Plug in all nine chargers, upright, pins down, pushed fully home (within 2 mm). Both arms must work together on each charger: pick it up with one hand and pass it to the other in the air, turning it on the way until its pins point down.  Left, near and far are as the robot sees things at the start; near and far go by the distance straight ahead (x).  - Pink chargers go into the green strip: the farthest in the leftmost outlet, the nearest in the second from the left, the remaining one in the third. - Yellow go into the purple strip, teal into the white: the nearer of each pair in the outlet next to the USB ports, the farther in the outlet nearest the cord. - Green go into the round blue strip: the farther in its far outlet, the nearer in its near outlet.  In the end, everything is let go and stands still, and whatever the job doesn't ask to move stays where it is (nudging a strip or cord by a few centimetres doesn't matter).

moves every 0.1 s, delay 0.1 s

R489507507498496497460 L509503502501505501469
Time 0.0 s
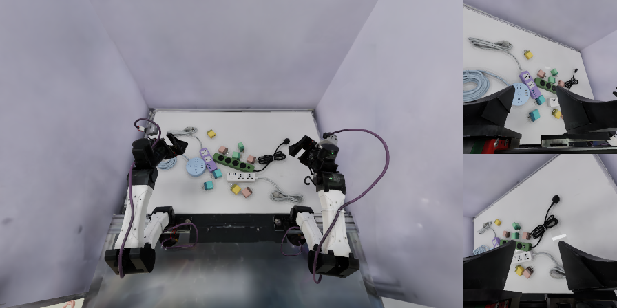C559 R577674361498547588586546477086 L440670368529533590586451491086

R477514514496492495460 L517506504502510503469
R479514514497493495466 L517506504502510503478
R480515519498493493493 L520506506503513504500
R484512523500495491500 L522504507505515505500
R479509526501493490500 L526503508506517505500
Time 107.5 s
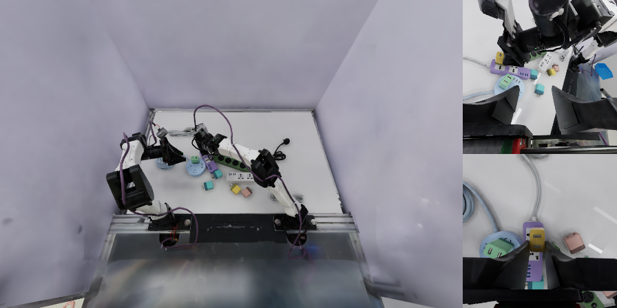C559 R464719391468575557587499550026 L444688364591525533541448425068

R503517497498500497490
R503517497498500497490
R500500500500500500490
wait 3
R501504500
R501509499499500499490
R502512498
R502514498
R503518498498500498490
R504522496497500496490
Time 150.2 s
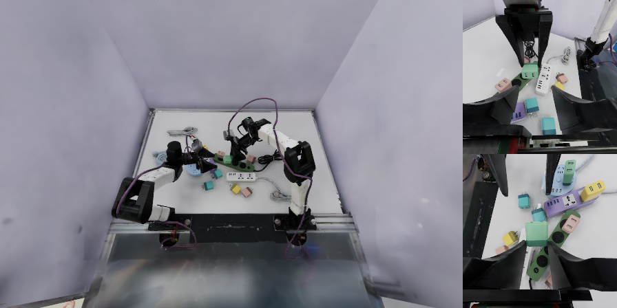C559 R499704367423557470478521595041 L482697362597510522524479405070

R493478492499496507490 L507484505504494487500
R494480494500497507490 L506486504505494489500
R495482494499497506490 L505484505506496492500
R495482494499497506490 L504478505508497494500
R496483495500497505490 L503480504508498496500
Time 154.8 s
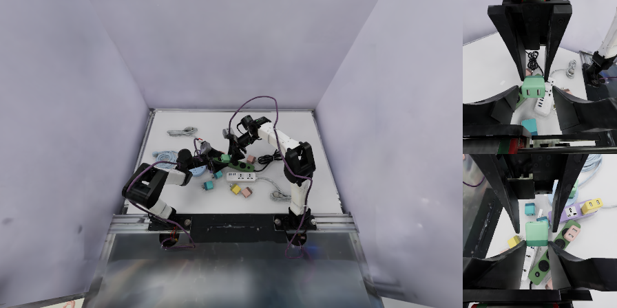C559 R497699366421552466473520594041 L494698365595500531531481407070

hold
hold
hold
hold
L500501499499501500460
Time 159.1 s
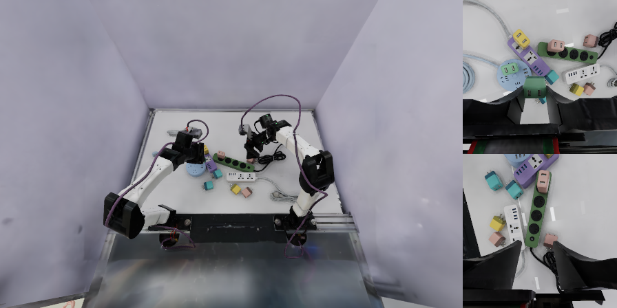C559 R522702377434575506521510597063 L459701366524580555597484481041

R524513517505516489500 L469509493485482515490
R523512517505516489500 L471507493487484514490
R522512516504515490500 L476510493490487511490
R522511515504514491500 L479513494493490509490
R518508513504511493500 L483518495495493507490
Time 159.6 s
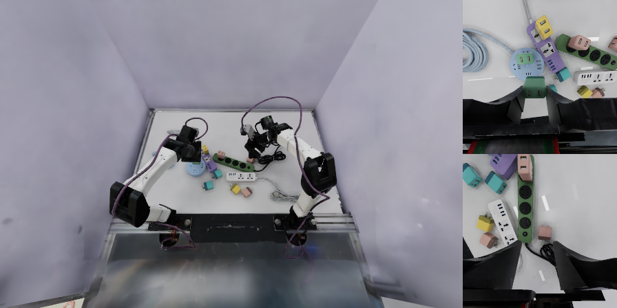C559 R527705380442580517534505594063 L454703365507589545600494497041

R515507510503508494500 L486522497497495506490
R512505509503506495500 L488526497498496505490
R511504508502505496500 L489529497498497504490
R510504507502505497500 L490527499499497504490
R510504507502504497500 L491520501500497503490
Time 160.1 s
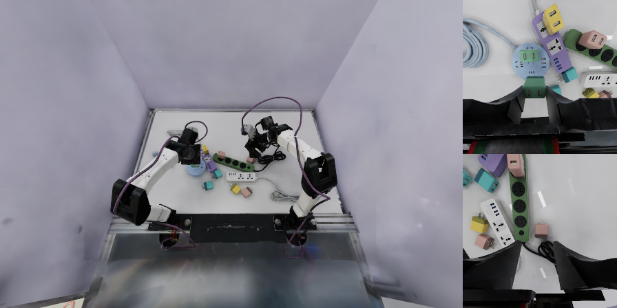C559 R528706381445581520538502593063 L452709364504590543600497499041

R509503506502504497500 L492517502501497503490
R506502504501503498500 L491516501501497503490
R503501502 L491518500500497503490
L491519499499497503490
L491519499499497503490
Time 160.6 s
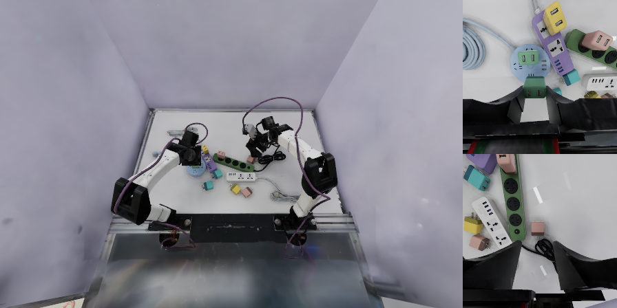C559 R531707382448582524541500591063 L452712365504590544600496499041

L491517499499498504490
L490515499500498504490
L490512499500498503490
L490511498500498503490
L490510498499498504490
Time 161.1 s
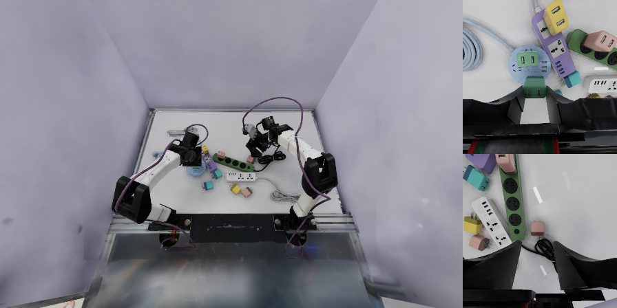C559 R531707382448582524541500591063 L452714365504590544600496499041

L491509497499498504490
L491508498499498503490
L493506498
L496503499
hold
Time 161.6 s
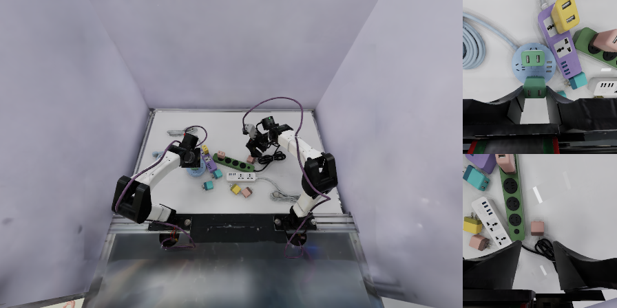C559 R531707382448582524541500591063 L450716364500590543600499502041

hold
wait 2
L501502500499500500490
L500505500498500501490
L500507499497500501490
L500508499497500501490
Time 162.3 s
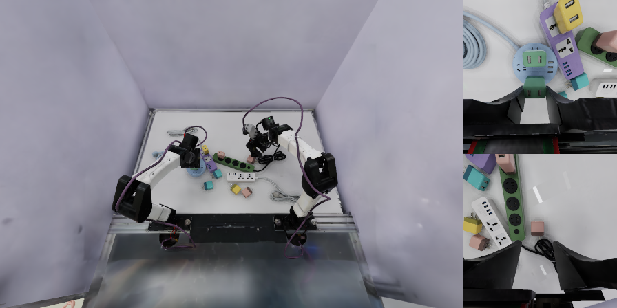C559 R531707382448582524541500591063 L450718364499591542600500502041

L500507499497500501490
L500507499
L500508499497501501490
L500508498497501501490
L499509497496500501490
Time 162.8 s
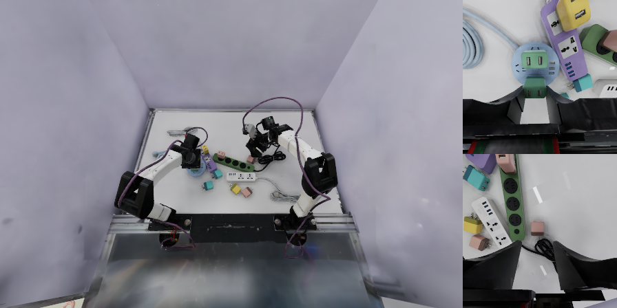C559 R531707382448582524541500591063 L449720364498592539600501502041

L499509496496500501490
L499510495495500502490
L500500500500500500490
hold
hold
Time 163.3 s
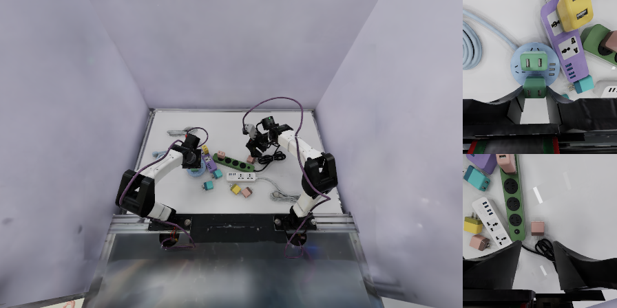C559 R531707382448582524541500591063 L450721365498592539600501502041

L500498499
L500497499
L500496499
L500496498
L500495498
L501494498
L500494498
L500498497
L500502495498500501490
L499506494
L499506494
L498509492496500501490
L497512489495500502490
L497514487494500502490
L496517485493500503490
L494519482492500503490
L493521480490500504490
L492524477489500504490
L492524475488500504490
L491524474487500505490
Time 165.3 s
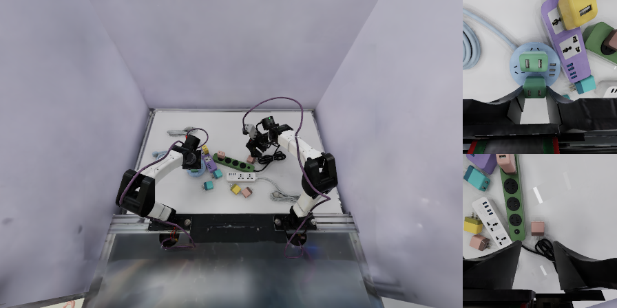C559 R531707382448582524541500591063 L450722364498592538600501502041

L490526471486500505490
L489528469485500505490
L489528468485500506490
L488530466484500506490
L487532464482500506490
L487533463482500507490
L487532463482500507490
L487532463482500507490
L487532464482500507490
L487532464482500506490
L487532463482500507490
L487533463482500507490
L487532463482500506490
L487532463482500506490
L488532464482500506490
L488531464483500506490
R500509501500499500495 L491520474487500505490
R500519501500499500495 L495508483492500503490
R500527502 L498498491496500501490
R499523506 L499495494498500501490
R497528510503499501500 L499494495
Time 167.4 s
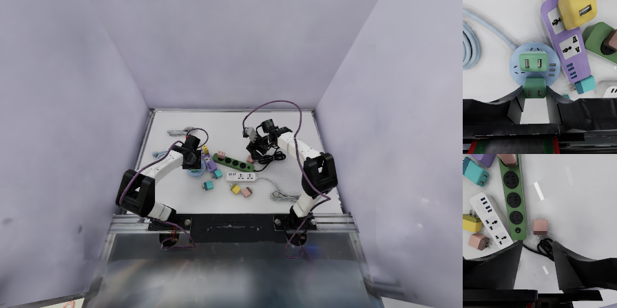C559 R532713380449583521541502591059 L450722364498592539600501502041

R496537512503499501500 L500492496499500500490
R497534510 L500492496499500500527
R497524510 L500492496499500500527
R496509511504499501500 L500493496499500500526
R496503511504499501500 L500492497
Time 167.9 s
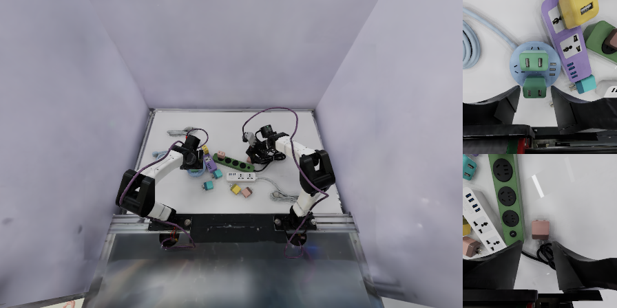C559 R532721381448583522542502591059 L449722363498593537600502502067

R497504508503499501500 L501492499
R498505507 L502492501
R498505505 L502492503
R499506503 L502489502
R500505500 L501486501
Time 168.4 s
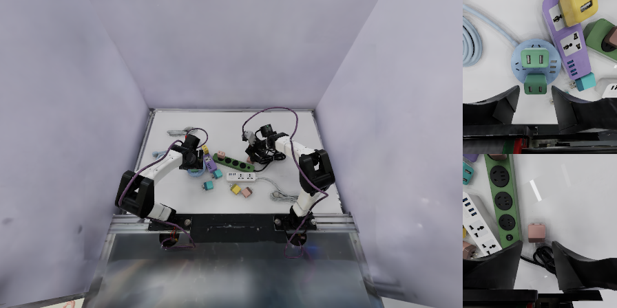C559 R531721383447582524541500591059 L449720363498593537600502502067

R500503500 L501478500
R501501499 L500472499
L499464498
L498460496
L498463494497500501500
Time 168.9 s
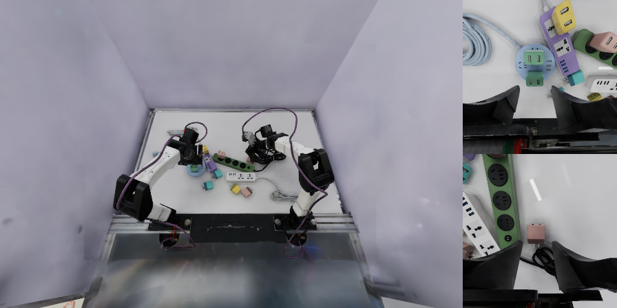C559 R531722383447582524541500591059 L450707365499591541600500502067

L497467492496500501500
L496473490495500502500
L497478490495500502500
L497487492496500502500
L498503493496500502488
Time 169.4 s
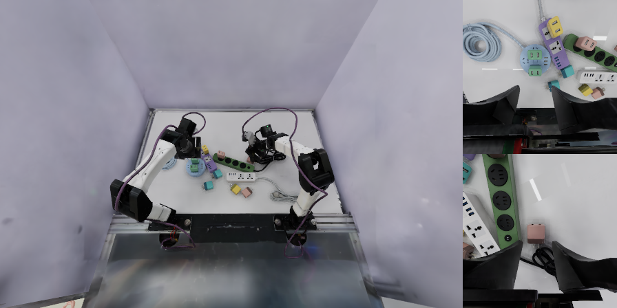C559 R531722383447582524541500591059 L450693365499591541600500502067

L497514494496500502488
L498519497497500501491
L498521497497500501500
L499522498
L501519501
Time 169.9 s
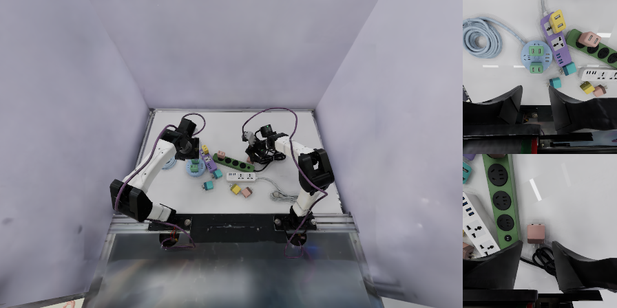C559 R531722383447582524541500591059 L449696363498593538600502502055

L501519502
L501518502
L501515502
L501512502
L501509502
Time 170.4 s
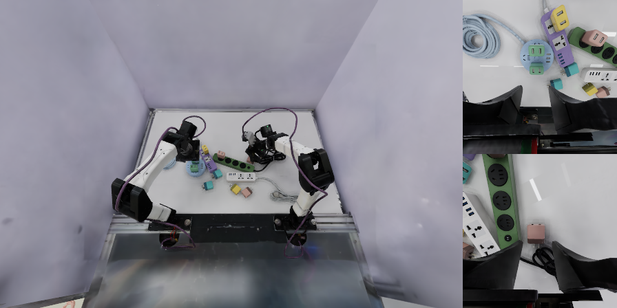C559 R531722383447582524541500591059 L449699363498593538600502502055

L501509501
L501509500
L500510500
L500508500
L500505501
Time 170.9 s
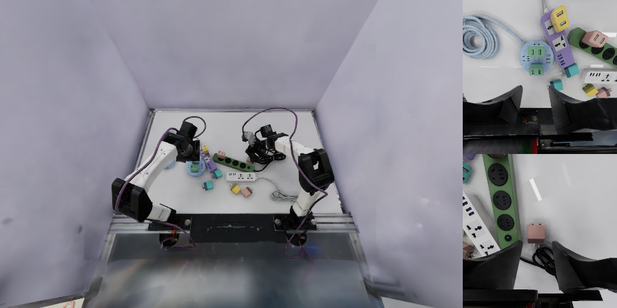C559 R531722383447582523541500591059 L449701363498593537600502502055

L501502501
hold
hold
hold
hold
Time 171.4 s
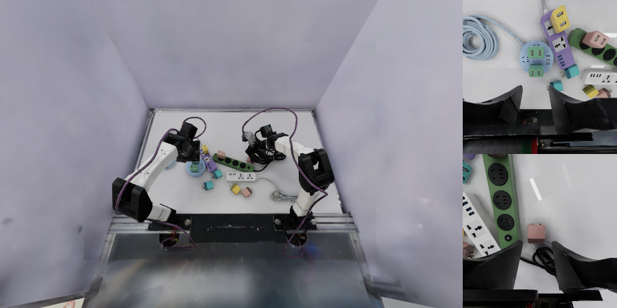C559 R531722383447582523541500591059 L449701363498592538600501502055

hold
R498504500 L500499499
R497509499 L500497499
R497514500 L500497499
R496516502 L500497499
R495517505 L500497499
R495517506 L500497499
R494516507 L500497499
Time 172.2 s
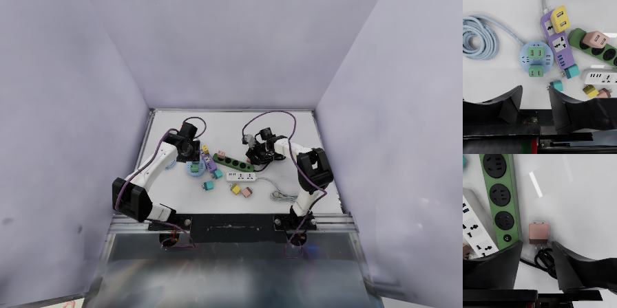C559 R532728381448583521541502591059 L449701363498592538600502502055

R494515507 L500497499
R494510507 L501497500
R495505506 L501497501
R495501506 L501497502
R495500506 L501497502
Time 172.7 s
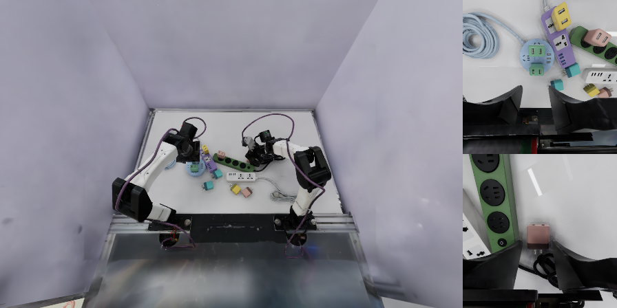C559 R531732381448583522541502591059 L449701363497593537600502502055

R495501505 L501498501
R495501504
R496501503501499500460
R497501502501500500460
R499501502500500500460
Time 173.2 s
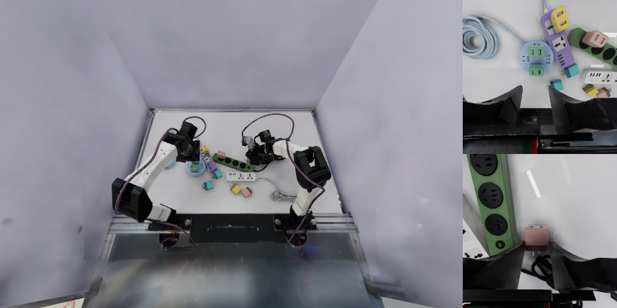C559 R531732382447582523541500591041 L449700363498593538600502502055

R499500501500500500460
R499500501500500500460
R499500501500500500460
R500492501 L509499503499504496500
R500483501 L518498505499508492500
R499469500501501501490 L527496508498512489500
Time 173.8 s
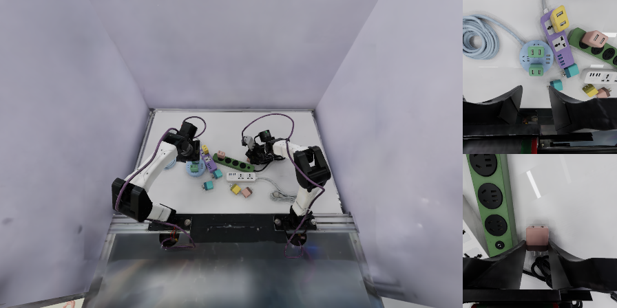C559 R531732382447582523541501591041 L451699363500593538600499501055

R498454499503502501490 L533498510497515487500
R498450499504502502490 L530501510497514488500
R495444497511506506490 L534502511496516487500
R493444495516510509490 L539500512497518485500
R491451491519513512490 L546497515497521482500
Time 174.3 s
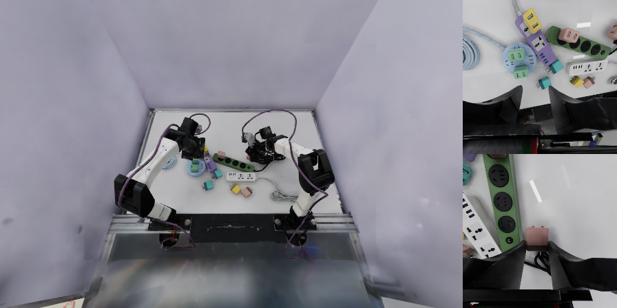C559 R529720381445579528544498590041 L460697366519592533598484487055

R490458491521515513490 L548497515497522481500
R489463497523516515490 L549497514497523480500
R489464501524518515490 L550497513497523479500
R489461504526518516490 L550496512497523478500
R489456506527519517490 L550496512498523478500
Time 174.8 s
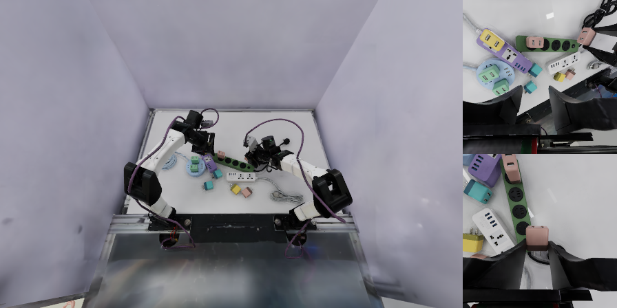C559 R525713373442564550556487582041 L476695371545587521587463467055

R490454507528519518490 L550495511498523478500
R492453508527520518490 L550494511498523478500
R494455509525519517490 L550494510497523478500
R496456509523518517490 L549494509497523477500
R501462511519515513490 L548494507496523477500
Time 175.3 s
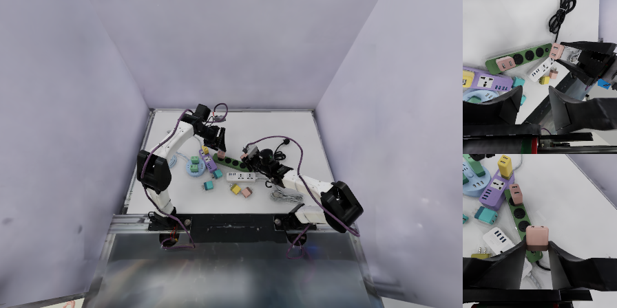C559 R519706370443542571569478569041 L492693377567574506567444451055

R505467511514512510490 L544495505496523478500
R506471512511509508490 L533496501496518483500
R506475509508507507490 L528497497496516485500
R505478507507506506490 L523498495495514487500
R505481506506505505490 L523498497495514487500
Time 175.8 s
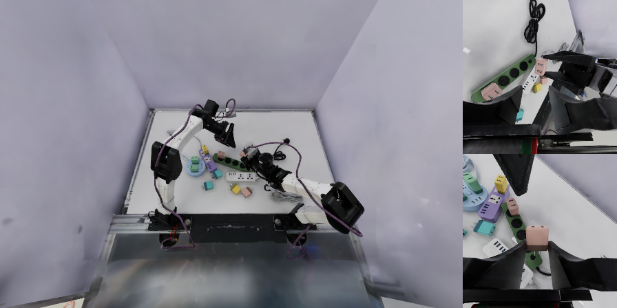C559 R519702371446533577575477562041 L504690380579561491545433441055

R504483505506504504490 L521501497495512489500
R503489503504502503490 L517503495494511490500
R502497501 L514503494494509492500
L513501495495509492500
R500502500 L513502496496508492500
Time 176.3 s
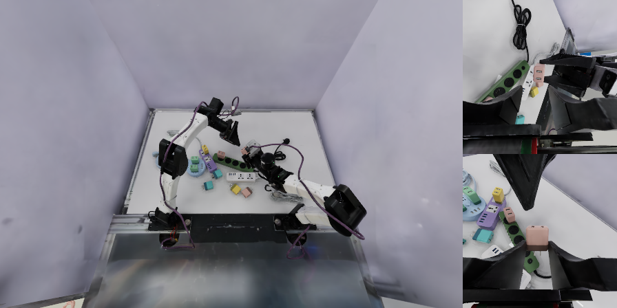C559 R520697372447526581578477558041 L510689382583554483534429439055

R500502500 L513503495495508492500
L511505495495507493500
L508505495495506495500
L505505495496505496500
L504505495496504496500
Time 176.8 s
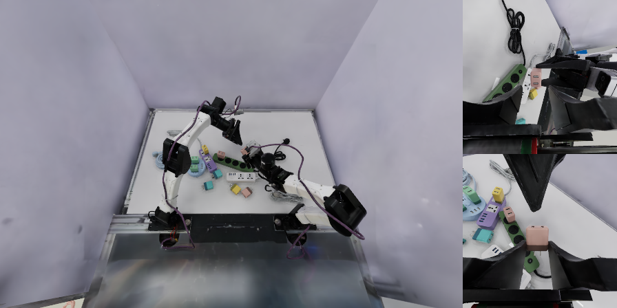C559 R520697372447526581578477558041 L512689382584550479528427438055

L503505495496504496500
L503506495496504497500
L503506496496503498500
L502505497497502498500
L501501498
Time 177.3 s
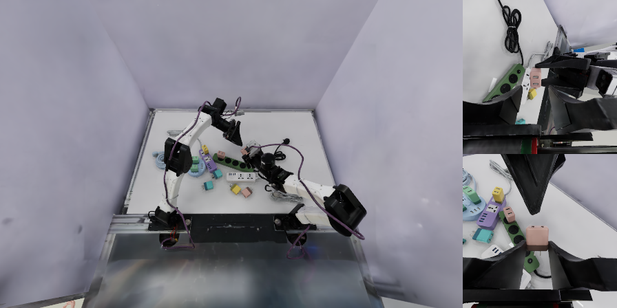C559 R520697372447526581578477558041 L513691381584547475525424440055

L501497499
L500499499
hold
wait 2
R500500500 L503505495501500501500
L507509491
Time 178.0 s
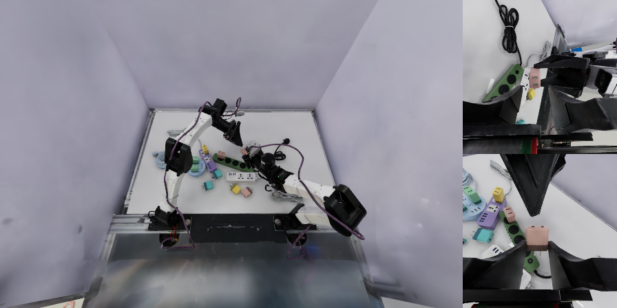C559 R520697372447526580578477559041 L513691381585546474523423440055

L510510488
L511501489504500500500
L510492494507499499500
L506486500507498499500
L504489502506497499500
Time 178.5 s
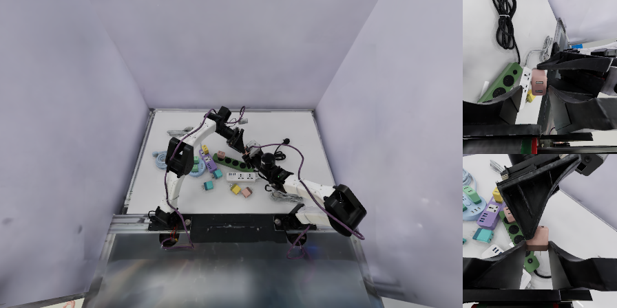C559 R520697372447527580578477559041 L517698375583546469522422442055

L503492502505497500500
L503495500504497501500
R500498500 L504495499504497501500
R499498501 L505494498505497501500
R499498501 L503492499505497501500
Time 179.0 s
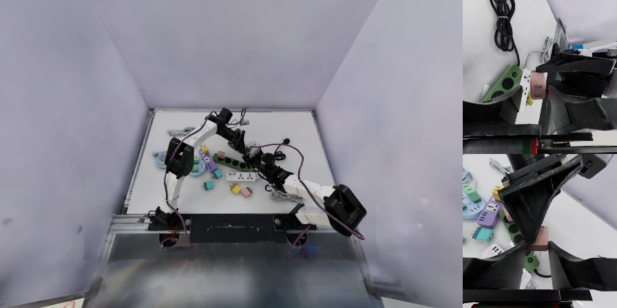C559 R520698372447527580577477559041 L519700373584545469521421442055

R499497501 L502489503505497501500
R499497501 L500488505505497501500
R499497501 L499489505505497501500
R499497501 L499489505505497501500
R499497501 L498489505505497501500
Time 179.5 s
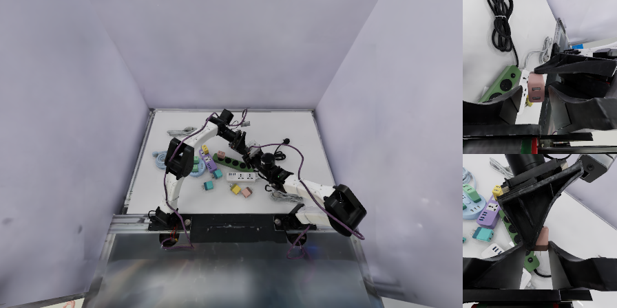C559 R520698372447528580577477559041 L520700373584545470521422441055

R499498501 L498490504504497501500
R499497501 L499493503503498501500
R499498501 L499498502
R500498501 L500503501
L499504501
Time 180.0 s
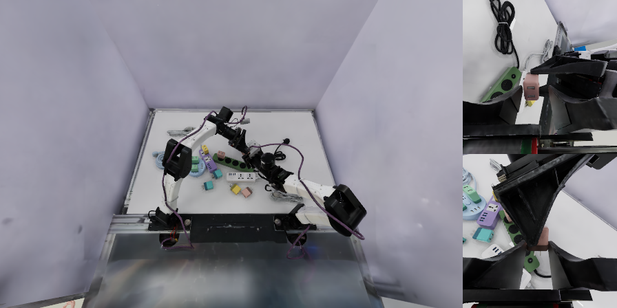C559 R520697372447527580577477559041 L520696374584547474523425438055

L500504500
L500503500
L500503499
L500503499
L500503500
L500503499
L500503499
L500503499
L500503500
L500503500
L500502500
L500502500
L501502500
L501502500
hold
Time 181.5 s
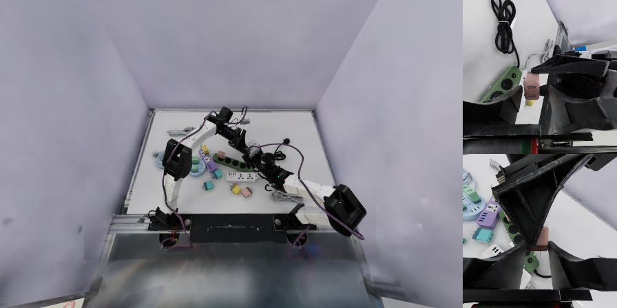C559 R520697373447527580578477559041 L520697374584547474523425439055

hold
hold
hold
hold
L501499500500500499460
L500499500500500499460
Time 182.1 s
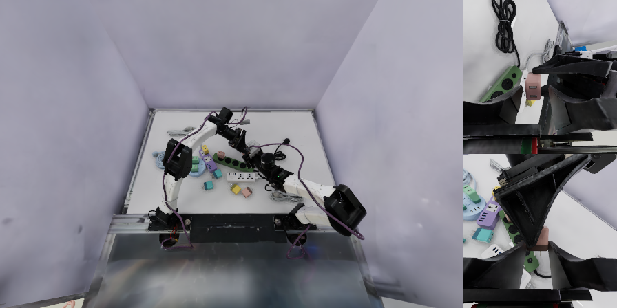C559 R520697373447527580578477559041 L520697374584548474524424439043

L500499500500500499460
L501498499500500499475
L501498499500500499475
L501498499500500499475
L500498500
L501498499
L501498499
L501498499
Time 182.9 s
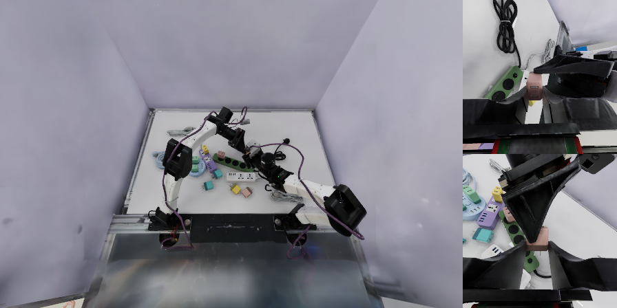C559 R520697373447527580578477559041 L520698374584548474524425439026

L500498499
L500498499
L500498499
L499498499
L499498499
L499498499
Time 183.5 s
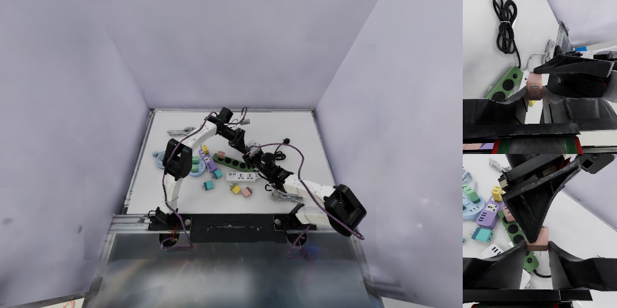C559 R520698373447527580577477559041 L520698374584547474523425439026

L499498499
L499498499
L499498499
L499498499
L499498499
L499498500
L499498499
L499498499
L500498499
L500498500
L500498500
L500498500
L500498500
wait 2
R500499500500500500523
R500499500500500500523
R500500500500500500522
R501503499 L501498501
R501505498 L501498502
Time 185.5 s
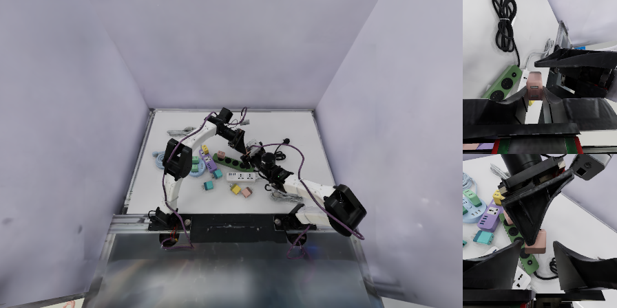C559 R520696373447525581578478558063 L519698373584548473524424440026

R502506498 L501498502
R502506498 L501498502
R508503489498500497500 L501498502
R513500480498500497500 L502500502
R519497468496503499500 L500502502504502500490
R523499460493507500500 L499503503506504501490
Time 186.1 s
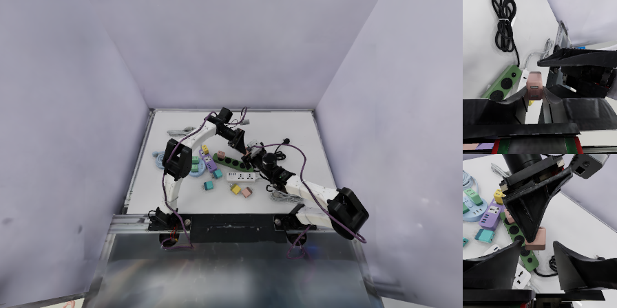C559 R522692369446523581578478559063 L519698373584547473524424440026

R520509468491507498500 L499504502506505502490
R517520474486513497500 L496509502509508504490
R515529480481517497500 L493520500511511507490
R512528480479522498500 L490530500513514510490
R510516481480524501500 L488539501514516513490
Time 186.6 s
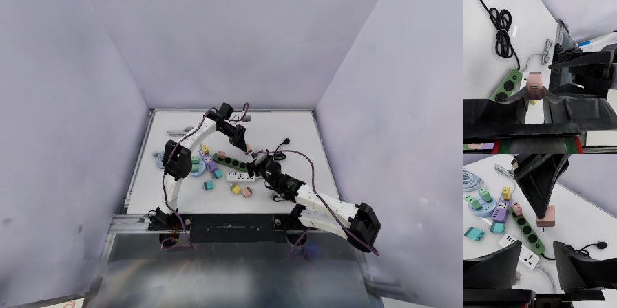C559 R524694357452533581583487554063 L520690374583549474515435426026

R511509484482526503500 L486546500514516515490
R514510484482527503500 L483547499514517516490
R515512483481528502500 L482545498515517516490
R515512482481528501500 L482542500516518516490
R515511481482528501500 L482542501516518516490
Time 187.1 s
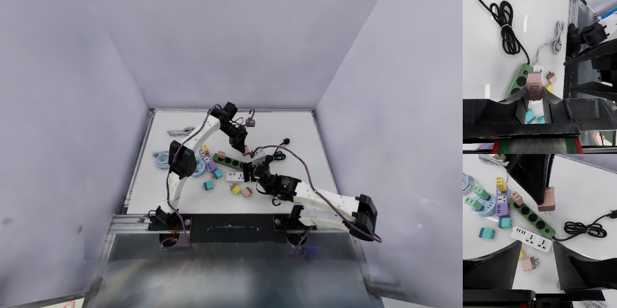C559 R522694349469548582594503534063 L517695374573563473505455411026

R516512480482527501500 L482542502516518516490
R518512479483527500500 L482543502516518516490
R518511480483527500500 L481543503516518516490
R517510480484526499500 L481541503516518516490
R517509480484525499500 L480540503516518516490
